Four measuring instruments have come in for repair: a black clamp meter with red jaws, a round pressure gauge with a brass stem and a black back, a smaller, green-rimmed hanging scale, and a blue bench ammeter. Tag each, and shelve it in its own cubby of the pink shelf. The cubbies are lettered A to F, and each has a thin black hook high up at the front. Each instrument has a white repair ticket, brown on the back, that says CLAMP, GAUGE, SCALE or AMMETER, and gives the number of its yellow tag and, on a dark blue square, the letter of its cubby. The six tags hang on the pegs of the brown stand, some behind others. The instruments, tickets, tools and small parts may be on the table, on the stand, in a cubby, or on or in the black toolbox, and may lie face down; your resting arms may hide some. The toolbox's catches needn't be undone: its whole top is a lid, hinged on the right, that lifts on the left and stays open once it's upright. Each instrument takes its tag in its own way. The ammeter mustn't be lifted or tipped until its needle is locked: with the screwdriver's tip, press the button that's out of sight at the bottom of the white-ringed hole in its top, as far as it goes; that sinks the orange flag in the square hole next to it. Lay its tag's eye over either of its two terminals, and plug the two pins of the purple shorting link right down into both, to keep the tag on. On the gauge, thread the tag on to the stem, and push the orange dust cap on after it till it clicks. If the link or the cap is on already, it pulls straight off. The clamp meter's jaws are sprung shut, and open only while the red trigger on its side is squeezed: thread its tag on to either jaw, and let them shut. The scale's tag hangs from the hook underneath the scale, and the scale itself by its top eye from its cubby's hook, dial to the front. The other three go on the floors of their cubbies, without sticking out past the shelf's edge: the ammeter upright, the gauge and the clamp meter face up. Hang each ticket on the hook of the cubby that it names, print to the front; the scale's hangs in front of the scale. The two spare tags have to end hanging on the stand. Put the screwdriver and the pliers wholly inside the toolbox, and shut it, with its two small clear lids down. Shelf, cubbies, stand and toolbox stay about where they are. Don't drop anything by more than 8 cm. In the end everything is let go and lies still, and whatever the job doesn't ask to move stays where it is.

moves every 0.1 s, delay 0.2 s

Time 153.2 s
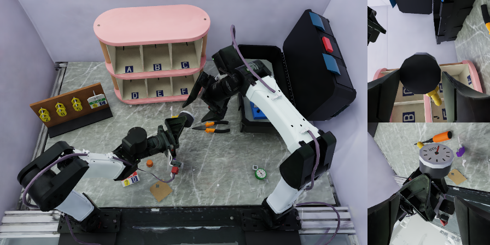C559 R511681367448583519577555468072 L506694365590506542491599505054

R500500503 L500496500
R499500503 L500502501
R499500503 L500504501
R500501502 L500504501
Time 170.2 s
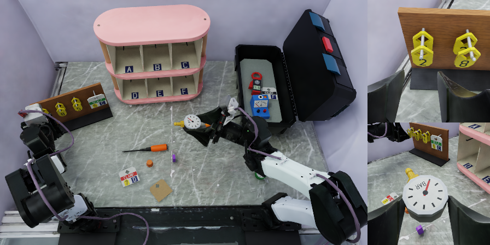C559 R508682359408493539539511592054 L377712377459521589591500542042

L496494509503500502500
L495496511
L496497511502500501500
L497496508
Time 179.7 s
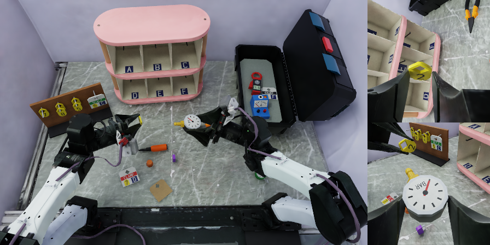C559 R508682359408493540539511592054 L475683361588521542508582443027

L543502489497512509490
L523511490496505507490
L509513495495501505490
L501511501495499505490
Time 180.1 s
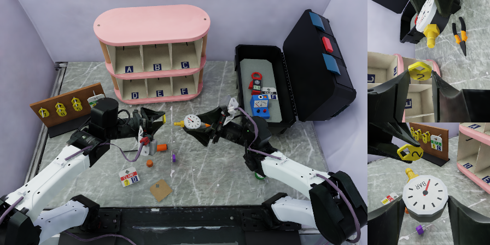C559 R508682359408493540539511592054 L491679357593527526491584446027

L498511502495499504490
L499510502495499504490
L499510502496499504490
L499509502496499503490
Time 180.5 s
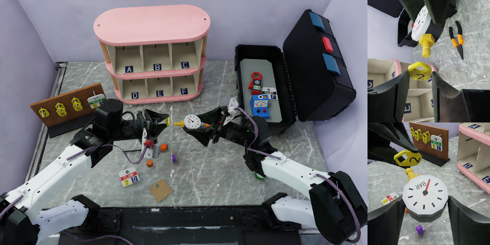C559 R508682359408493540539511592054 L492680357593528526490584446027

L499506501497499502490
L499503499
hold
hold
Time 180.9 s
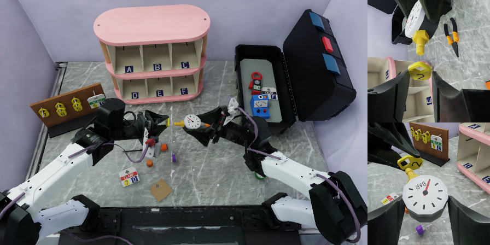C559 R508682359408493540539511592054 L491682357591532526488581443027

L501498500
L501498500
L501498500
L501498500
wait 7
L503495503503499498490
L506493505504497497490
L508496503503498497490
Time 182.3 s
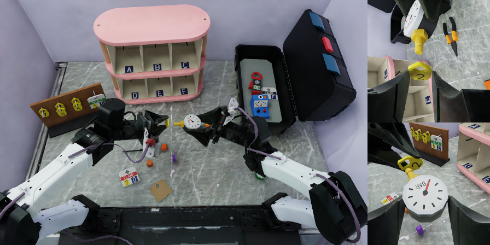C559 R508682359408493540539511592054 L491682357591531526488581443027

L508501500
L507508497
L505512497498500501490
L503515497497500502490
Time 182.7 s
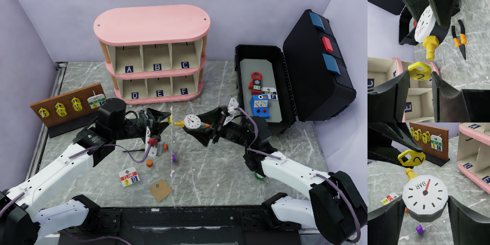C559 R508682359408493540539511592054 L494678358592527529492584447027

L500516498497500502490
L499515499497499502490
L499515498497500502490
L499515498497500502490
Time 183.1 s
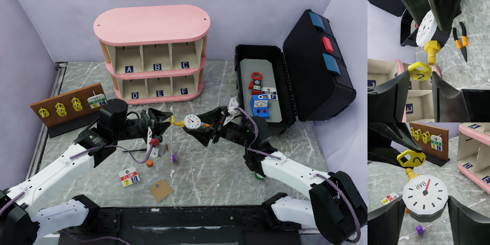C559 R508682359408493540539511592054 L495678358592526529492585447027

L500514498497500502490
L500509499
L500504499
hold
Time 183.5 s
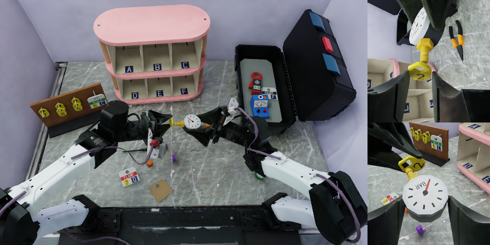C559 R508682359408493540539511592054 L494682357592529528491583445027

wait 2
L501500499
hold
L502500499
L502500499
L502500500
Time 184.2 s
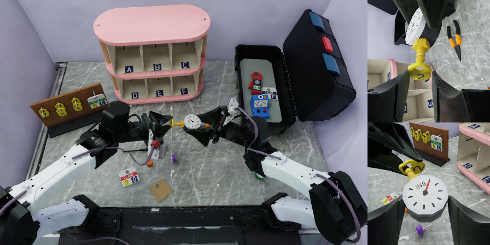C559 R508682359408493540539511592054 L495682357592529528491583445027

L503500500
L503499501
L503499501
L503499502
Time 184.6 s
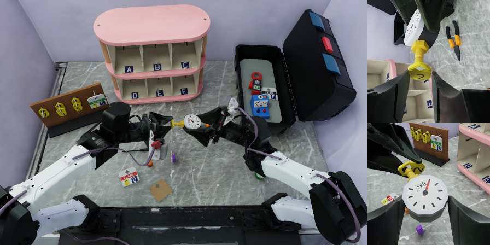C559 R508682359408493540539511592054 L495682356592529528490583444027

L503500502
L504499503
L505498504502499499490
L507498504
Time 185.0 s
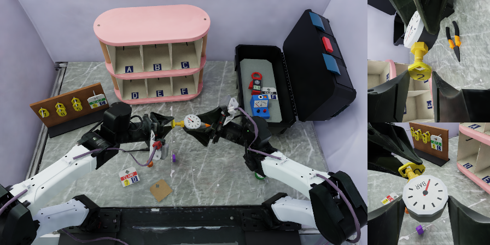C559 R508682359408493540539511592054 L496683357591529528490582444027

L509498504
L507499504
L507500504500500500490
L507499503
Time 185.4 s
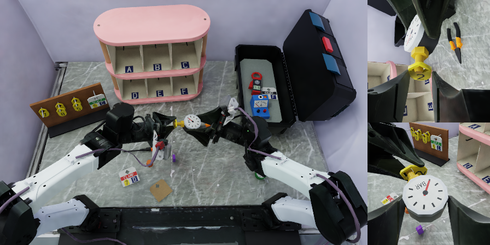C559 R508682359408493540539511592054 L498683357592529528491583445027

L507499502
L505499502
L503498502
L501498502
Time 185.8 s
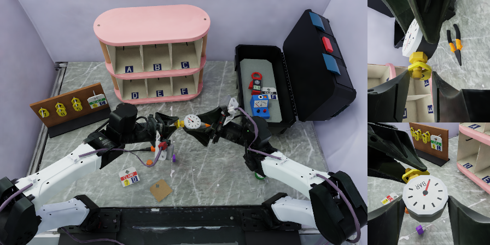C559 R508682359408493540539511592054 L500684357592529528491583445027

L501498502
L501498502
L501498502
L501498502
L501498502
L500498501
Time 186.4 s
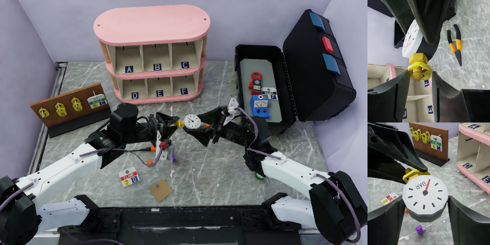C559 R508682359409493540539511591054 L500684357592529528491583445027

hold
hold
hold
hold
hold
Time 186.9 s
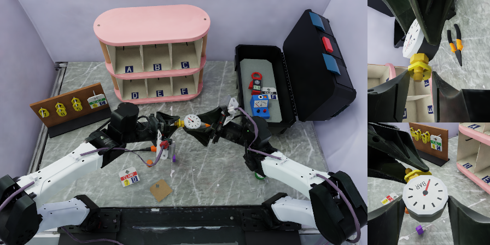C559 R508682359409493540539511591054 L500684358591529528491583445027

hold
hold
R507500495500496500490 L500499499500500500514
R514501491500493500490 L500499500500500500513
R527501492500494500490 L500499500500500500512
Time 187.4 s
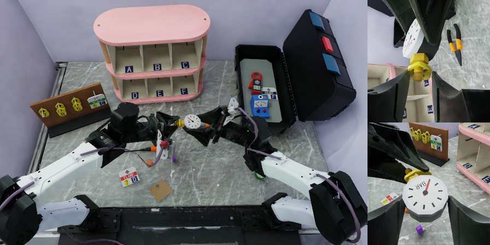C559 R508682359409493540539511592054 L500684358591529528491583445027

R536502492500495499490
R535503497499498499490
R530504501498501500490
R516509499496500499490 L490500492500504501500
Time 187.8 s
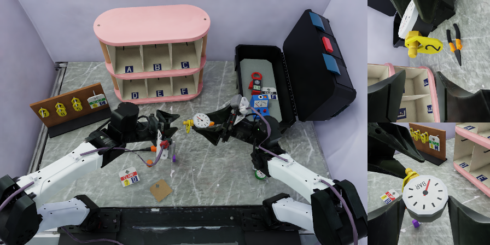C559 R520679360409490540539507592054 L500684358591530528490583444039

R507512497495498499490 L480503485499507502500
R501509496496497499490 L463507488497502507500
R501508497496498499490 L449512496496495510500
R501508498496499500490 L455533492486494519500
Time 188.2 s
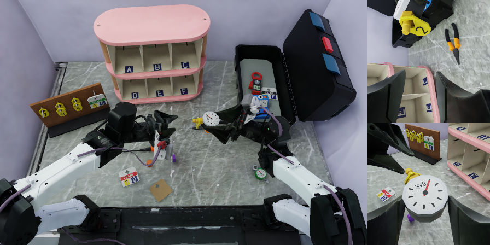C559 R523680360409490540539508592054 L495682357591530528490583445039

R502508499496500500490 L466549487477495525500
R501508499497500500490 L475560481472498530500
R501506500 L474568480469497534500
R500503500 L472572477468497535500
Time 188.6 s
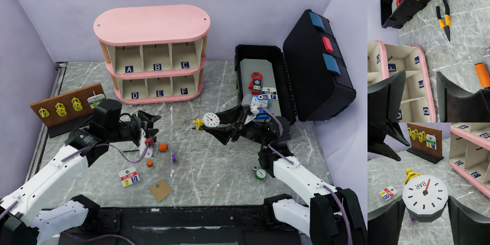C559 R523681359408491539538510592054 L484687356582548530482572433039

L471568476468496536500
L471563476470496535500
L472559476470497534500
L476557480473497529500
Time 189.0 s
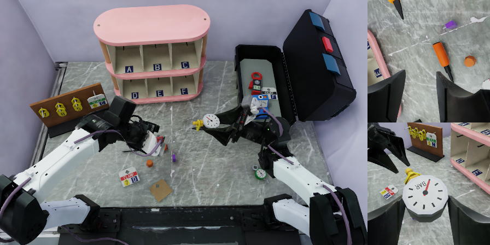C559 R523681359408491539538510592054 L478707352558581512466537414039

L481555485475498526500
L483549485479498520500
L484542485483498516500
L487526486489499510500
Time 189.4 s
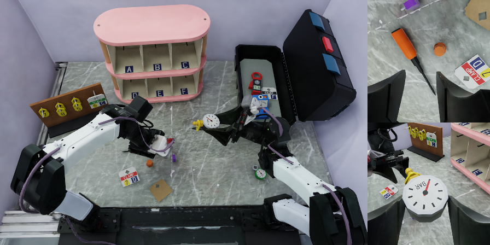C559 R523682359408491539538510592054 L474722349537593493462508408039

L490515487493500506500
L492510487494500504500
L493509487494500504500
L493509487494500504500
